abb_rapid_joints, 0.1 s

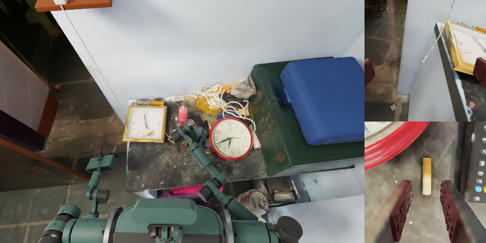R joints 157 -132 77 36 -24 -124 -43, 424 -166 53, -9 -39 -92, -98 22 0, 23. L joints -59 -97 107 -141 22 35 -25, 412 407 81, 95 -2 -32, 8 -95 30, 86. Camera 47 -48 1179, 45 2 -89, 2 -100 -1
T_ROB_R: MoveAbsJ [157.0,-132.1,77.3,36.3,-23.7,-123.7,-42.8], vmax, fine, tool0;
T_ROB_R: g_MoveTo 23.1;
T_ROB_L: MoveAbsJ [-58.5,-97.1,106.7,-140.8,22.3,34.6,-24.6], vmax, fine, tool0;
T_ROB_L: g_MoveTo 86.0;

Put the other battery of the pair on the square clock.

T_ROB_R: MoveAbsJ [153.8,-130.9,77.0,40.2,-24.4,-122.6,-44.2], vmax, fine, tool0;
T_ROB_R: g_MoveTo 20.4;
